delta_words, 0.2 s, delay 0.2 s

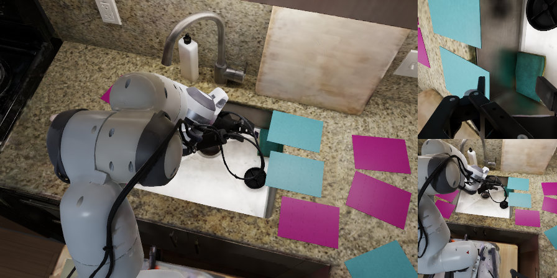R 132 999 523, 76 64 -9, -62 77 18, 60. Camera 1023, 0 89 46, 100 0 0

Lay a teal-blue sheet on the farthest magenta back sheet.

R right 34 down 7 away 21 tipnear 1 tipright 3 close 1
